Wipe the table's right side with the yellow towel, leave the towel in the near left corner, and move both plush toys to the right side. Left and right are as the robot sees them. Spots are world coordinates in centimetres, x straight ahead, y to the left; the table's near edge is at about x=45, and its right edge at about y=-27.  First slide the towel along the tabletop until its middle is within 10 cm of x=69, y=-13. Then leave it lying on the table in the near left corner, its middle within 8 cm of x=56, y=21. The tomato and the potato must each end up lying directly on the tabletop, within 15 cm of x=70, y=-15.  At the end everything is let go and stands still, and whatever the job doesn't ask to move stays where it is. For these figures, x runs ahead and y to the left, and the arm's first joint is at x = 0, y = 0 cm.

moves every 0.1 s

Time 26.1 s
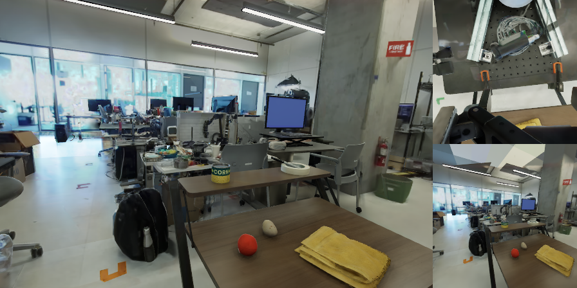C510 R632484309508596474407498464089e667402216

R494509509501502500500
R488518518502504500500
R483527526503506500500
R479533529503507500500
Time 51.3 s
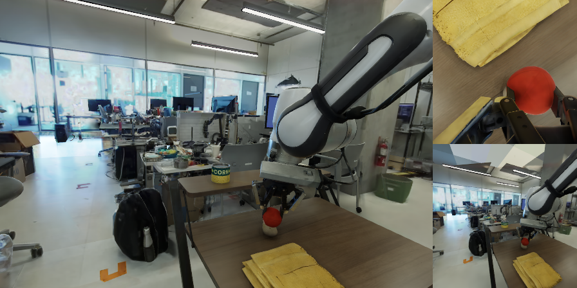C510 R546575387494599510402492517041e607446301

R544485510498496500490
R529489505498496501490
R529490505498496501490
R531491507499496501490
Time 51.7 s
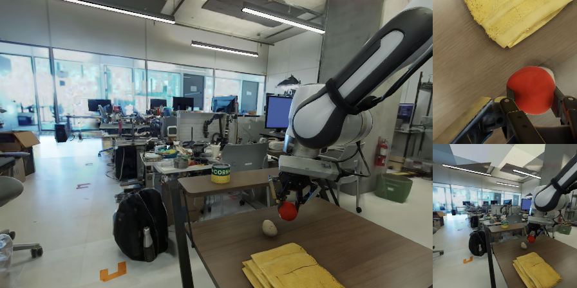C510 R557572391495599509402493517041e612442302

R536491511499496501490
R528492509499497502490
R530493511499497502490
R531494512499496502490
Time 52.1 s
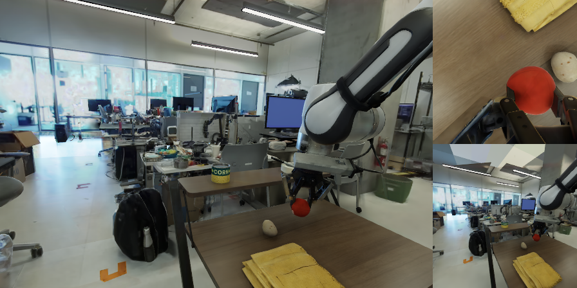C510 R568571395495600508402494517041e616440304

R535494514499496502490
R526495510499496502490
R527496511499496502490
R529497512500496502490
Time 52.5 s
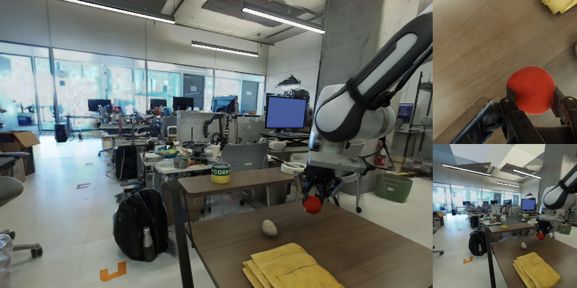C510 R578571400495600508402494517041e621439306

R534497514500496502490
R525497511500496502490
R527498512499496502490
R528500513499496502490
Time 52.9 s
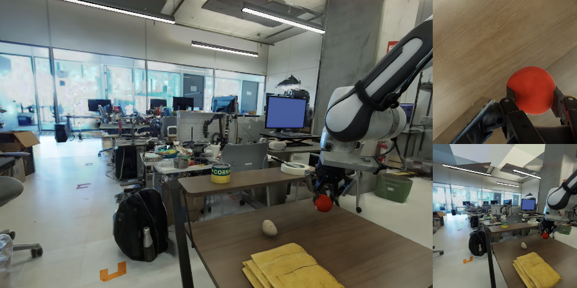C510 R589571404496600508402494517041e625439308

R533502516499496503490
R524501512499497503490
R526505514499497502490
R527508516500496502490
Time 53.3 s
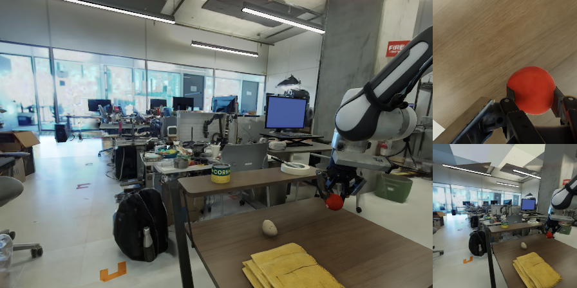C510 R598571407495600508402494518041e629439310

R531511518500496502490
R522510516500496502490
R523514519500496502490
R523518522500496503490
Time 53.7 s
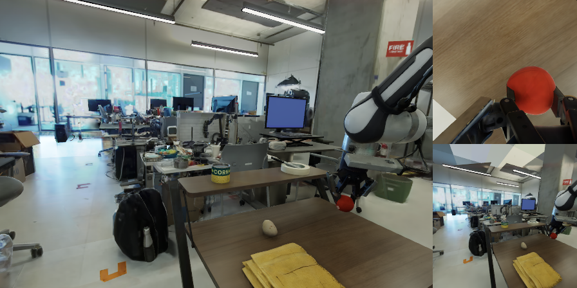C510 R609574410496600508402494517041e634441312

R527522525500496503490
R520519523500497503490
R517522522501497502490
R511523520501497502490
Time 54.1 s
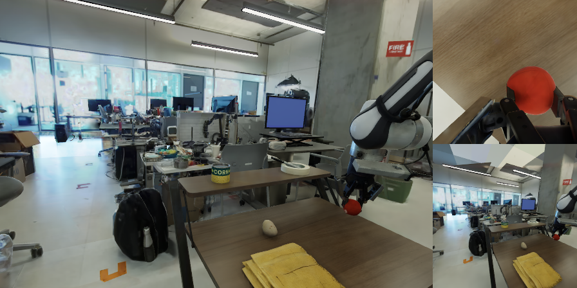C510 R618579414496600507402494517041e637445315

R508523518501496502490
R507522518501496503490
R507519517501496503490
R503514516501497503490
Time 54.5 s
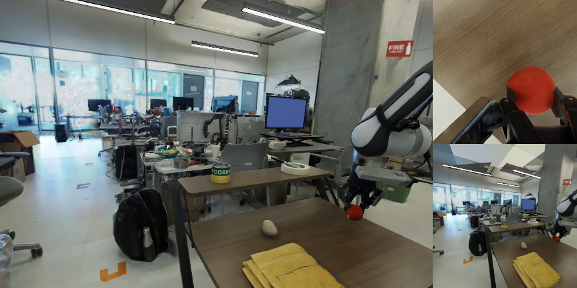C510 R622584415496600507402494517041e639450317

R500513514501497503490
R498512513501497502490
R497513512501497502490
R497513512501497502490
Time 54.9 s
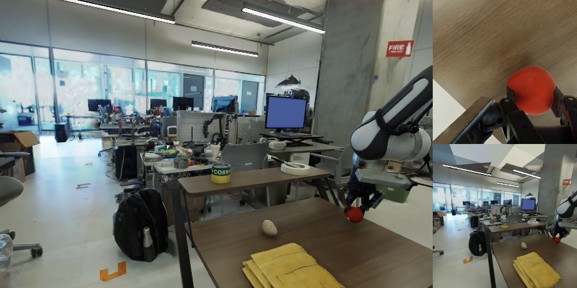C510 R622586416495600507402494517041e639452318

R498514511501497502490
R499514511501497502490
R499511511501497502490
R499508511501497502490
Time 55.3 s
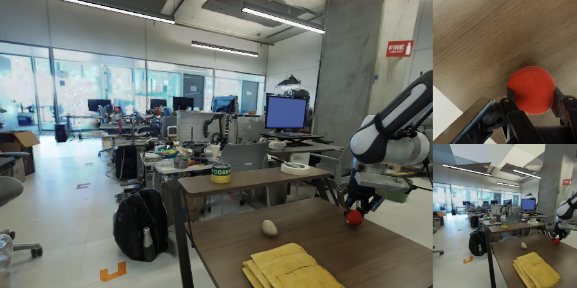C510 R623589417496600507402494517041e639454319

R498506511501497503490
R498504510501497503490
R498504510501497503490
R498504508501497502490
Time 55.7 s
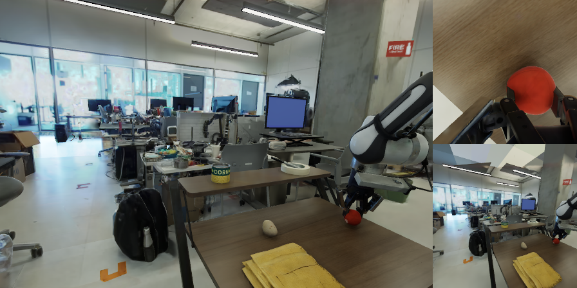C510 R623590418494600507401493515041e640455319

R498504505
R498502503
R498501501
hold
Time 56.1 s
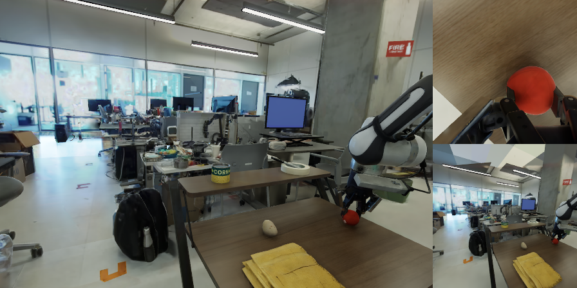C510 R622591420493599508401492514041e641457320

hold
R501499498
R501499498
R501499498
R501499498
R501499498
R501499498
R501499498
R501499498
R501499498
R501499498
R501499498
R501499498
R501499498
R501499498
R501499498500500500528
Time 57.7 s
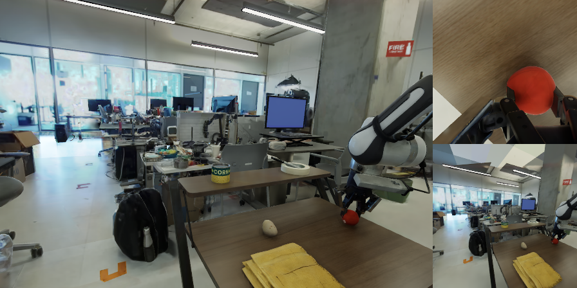C510 R622591420493599508401492514041e641457320

R501499498500500500528
R501499498500500500528
R501498499500500500521
R500498500500500500512
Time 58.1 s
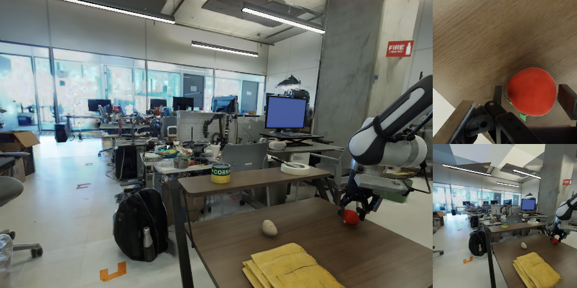C510 R622591419493599508401492514067e641457320

hold
hold
hold
hold
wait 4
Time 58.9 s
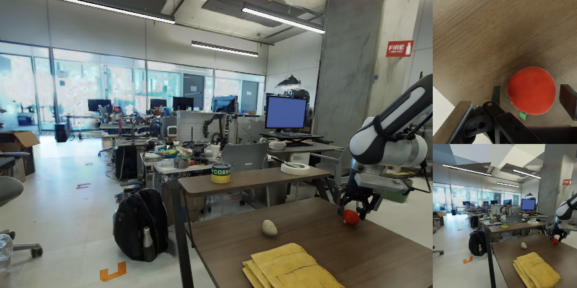C510 R622590419493599508401492514069e641456320

R497487498500500500521
R493473495500500500521
R476460489500499500519
R460453482500498500509
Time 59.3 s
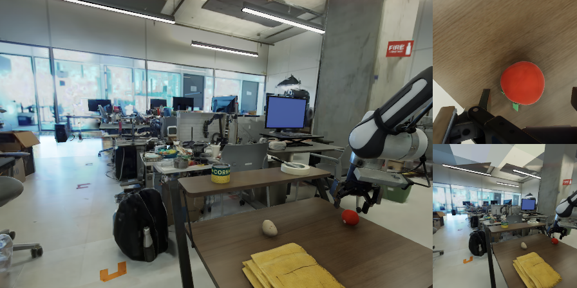C510 R621586419493599509401491513089e640453319

R451460478500498500500
R450470476500499499500
R454480477500499499500
R470489483
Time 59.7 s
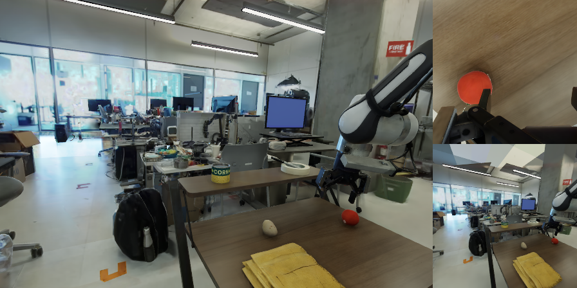C510 R603574413491599509401490508089e634444313

R472494487501500499500
R470495490502500499500
R464496490503499499500
R469496494503499499500
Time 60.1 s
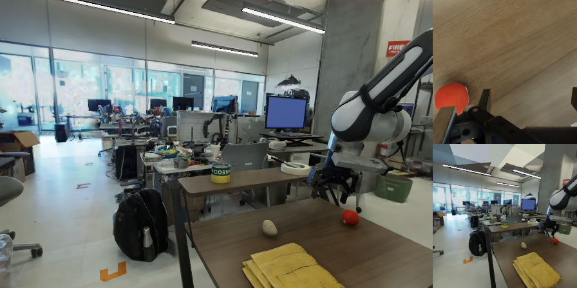C510 R593573409491599508401490506089e630442311

R466498494504499499500
R464500495504499499500
R460501494504499499500
R468502497504500499500
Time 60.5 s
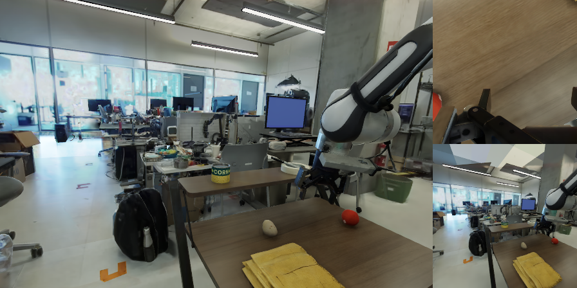C510 R581572405490599509401490503089e625442309

R466505498505500499500
R464508500505499499500
R459511500505499499500
R466512503505500499500
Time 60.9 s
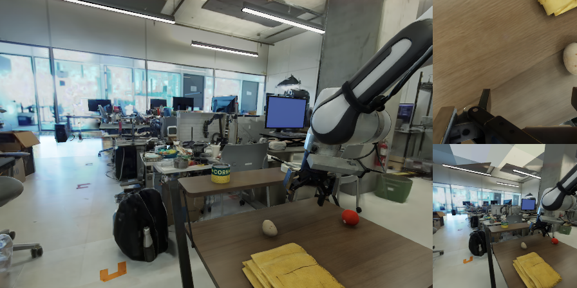C510 R572572401490599509400490501089e621442308

R464517505505499499500
R462521508505499499500
R457524508505499500500
R464522510505500500500
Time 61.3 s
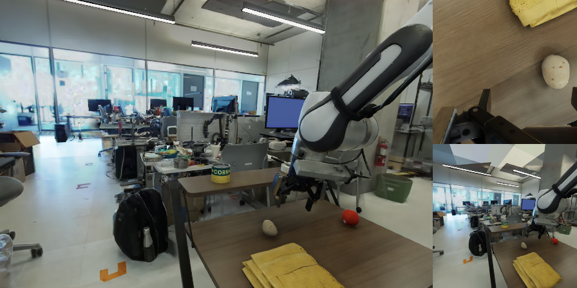C510 R561576398490599510400490498089e615446307

R466526512505500500500
R471527514505500500500
R473528515505501500500
R476527515505501500500
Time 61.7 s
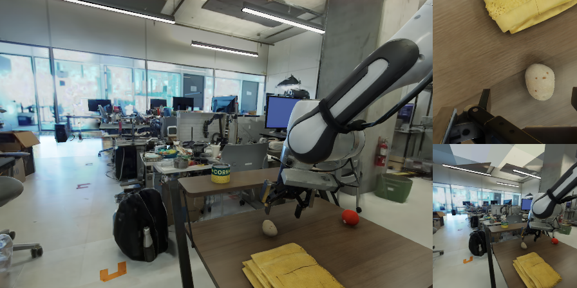C510 R553581397490599511401490496089e612452307

R478525515505501500500
R483518515504501500500
R487517515504501500500
R490516515504502500500
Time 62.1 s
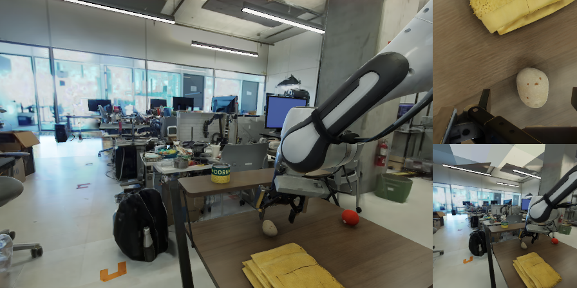C510 R550585397490599512401490496089e610457307

R491516514504502500500
R491517513503502500500
R491517512503502500500
R491517512503501500500
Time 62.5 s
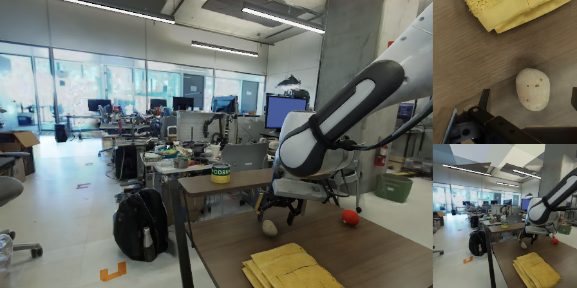C510 R549588398490599512401490496089e609459308

R492515511503501500500
R492513510503501500500
R493510510503501500500
R493508509503502500500
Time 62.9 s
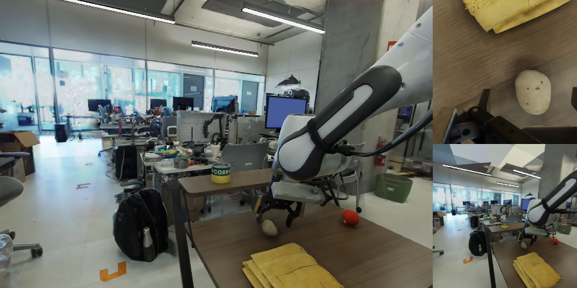C510 R549590399490599512401490496089e609462308

R494507509503502500500
R494507509503502500500
R495507508
R496506506
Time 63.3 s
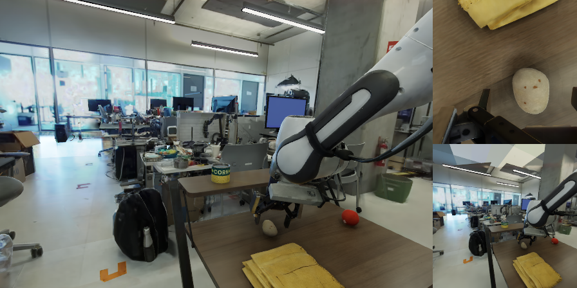C510 R547591400490599514401490497089e608464308

R498503505
R499501503
hold
R501498500
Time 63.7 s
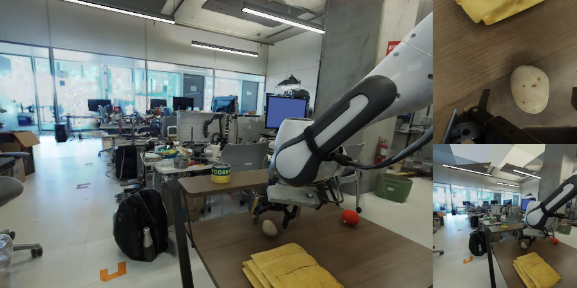C510 R547592401490598515401490497089e608465309

R501498499
R501499498
R501499498
R501499498
R501499498
R501499498
R501499498
R501499498
R501499498
R501499498
R501499498
R501499498
R501499498
R501498498
R501498499
R500498499
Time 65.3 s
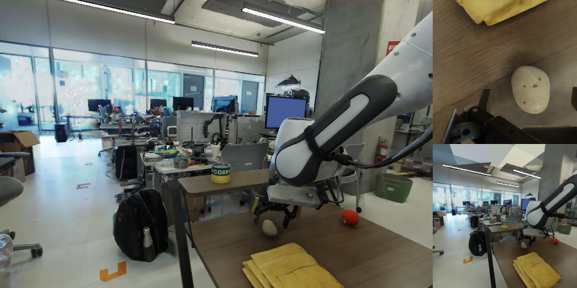C510 R547592401490598515400490497089e608465308

hold
hold
hold
hold
hold
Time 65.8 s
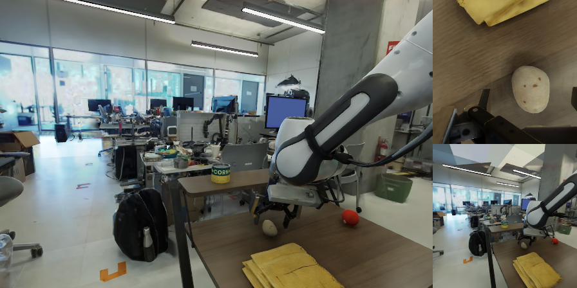C510 R547591401490598515400490497089e608465308

R499500500500499500460
R499500500500499500460
R499500500500499500460
R500500500500499500460
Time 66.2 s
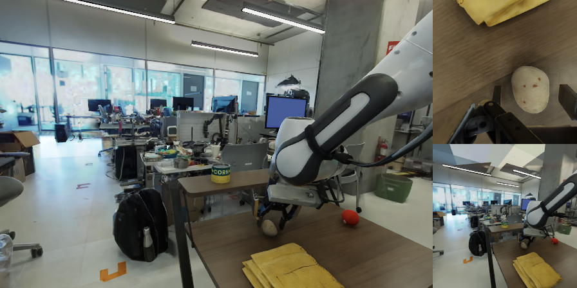C510 R547592401490598515400490497062e608465308

R500500501500499500460
R500500501500499500460
R500500501500500500460
R500500501500500500463
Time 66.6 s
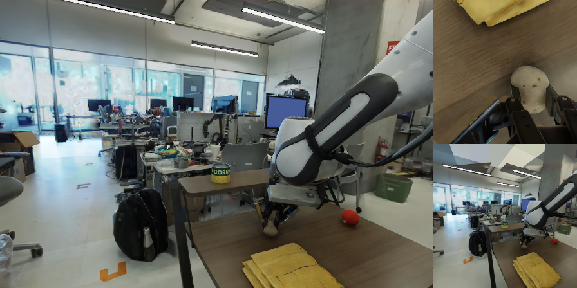C510 R547591401490598515400490497031e608465308

R500500501500500500469
R500500501500500500470
R500500501500500500469
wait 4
R502490501
R504479501
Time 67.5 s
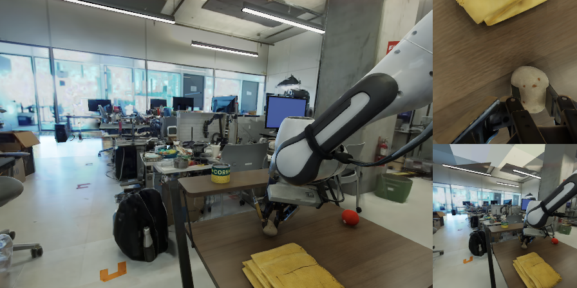C510 R547591401490598515401490497031e608463308

R517466501
R532457500
R545461497
R553468495
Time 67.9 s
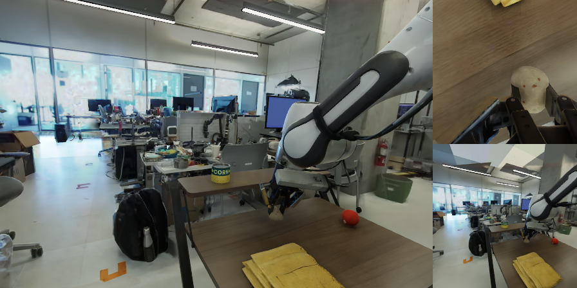C510 R554580404490598516401490497031e612455308

R552476492
R551484491
R549490490
R546493491
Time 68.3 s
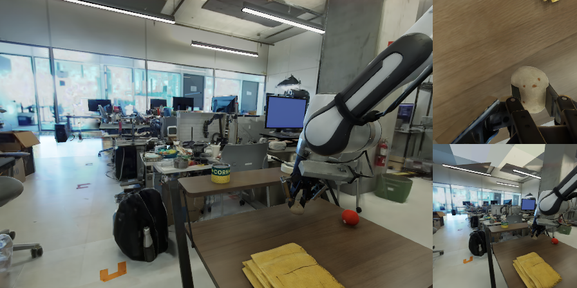C510 R568575405491598516400492497031e618447308

R546497492
R546499493
R544501494
R543507495
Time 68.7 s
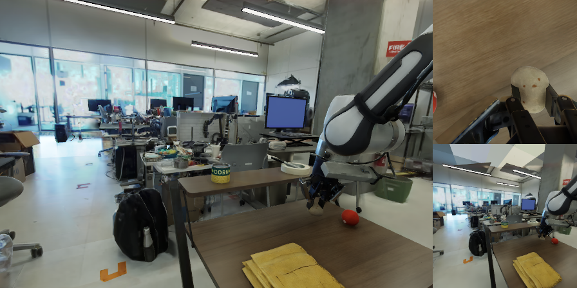C510 R583576405492599515400492497031e624442309

R542511496
R539514497
R532519497
R523520498
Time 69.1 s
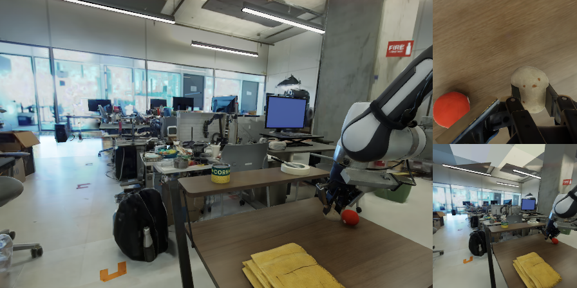C510 R597580405492599515400493496031e631442312

R515521499
R509521501
R506520502
R503518503
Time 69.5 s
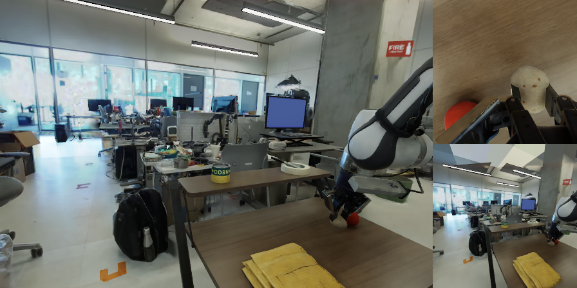C510 R601585404492599514400493496031e633444313

R501516503
R499515504
R498514505
R498515506
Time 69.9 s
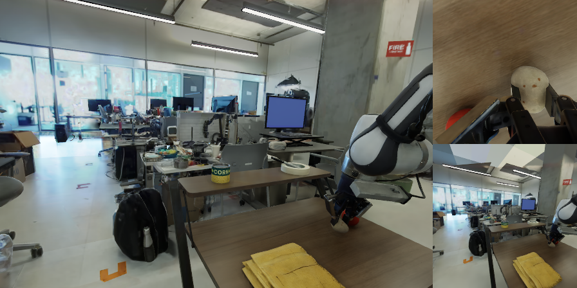C510 R602588403492599514400492496031e633445314

R498514507
R498511508
R498509508
R497507508
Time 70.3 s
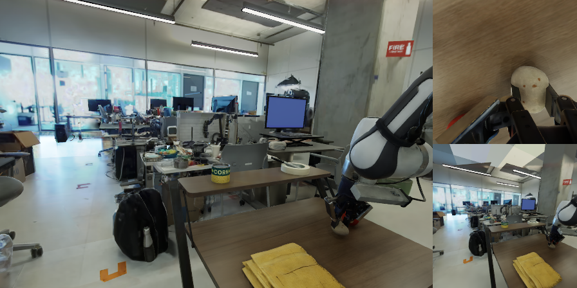C510 R603590403492599514400493496031e633447314

R497506508
R497506508
R497506508
R497505507
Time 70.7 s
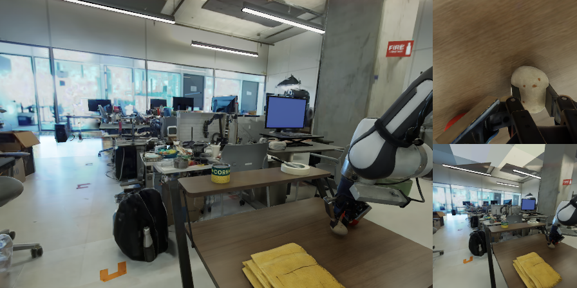C510 R602590404491599514400491497031e633448315

R498504505
R499503503
hold
hold
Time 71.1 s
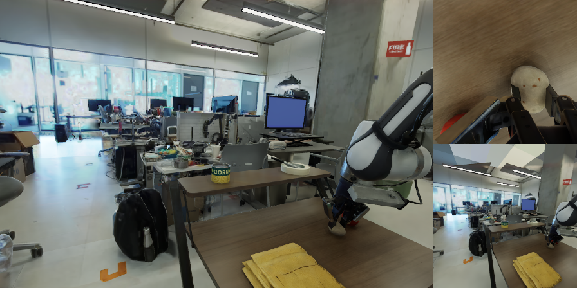C510 R602592405490598515401490497031e633449316

hold
R500499498
R500499498
R500499498
R500499498
R500499498
R501499498
R501499498
R501499498
R501499498
R501499498
R501499498
R501499499
hold
R501499499500500500528
R501499499500500500528
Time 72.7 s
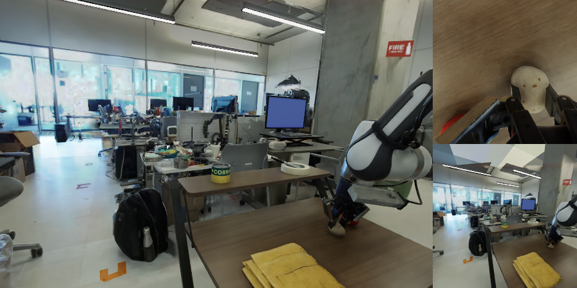C510 R602592405490598515401490497034e633449316

R500498499500500500528
R500498500500500500520
R500498500500500500511
R500498500
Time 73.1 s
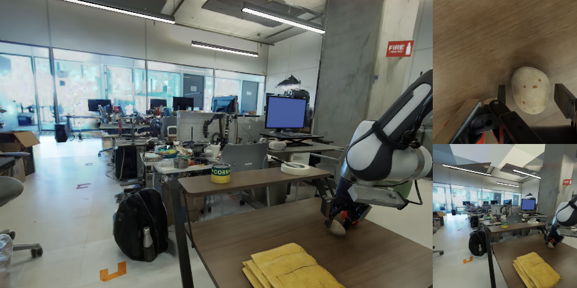C510 R602592405490598515401490497058e633449316

hold
hold
hold
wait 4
R502487498500500500531
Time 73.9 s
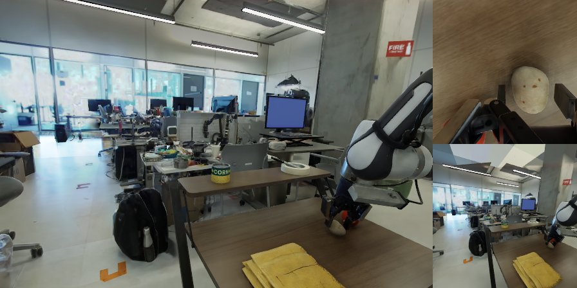C510 R602591405490598515401490497059e633448315

R503474496500500500531
R505454491500500500529
R507439487499500500520
R509431480498500499510
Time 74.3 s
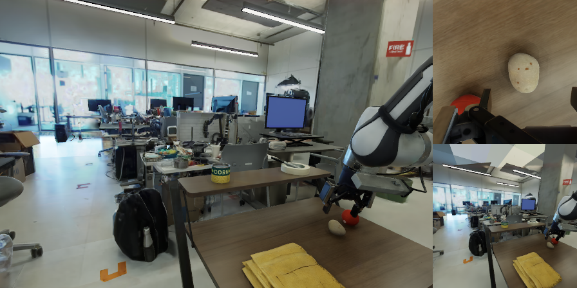C510 R602582405489598517401490497088e634442313

R510428474
R510438473
R510449473
R508469479
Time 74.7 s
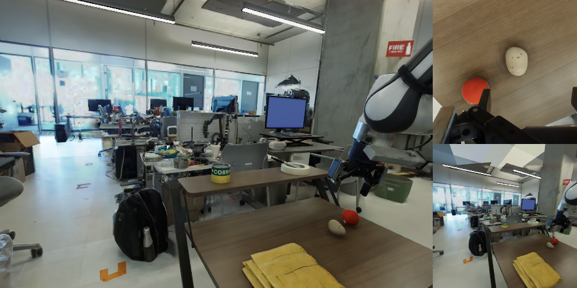C510 R604562400489598517401490497089e637427303

R506485485
R505496491
R503501496
hold
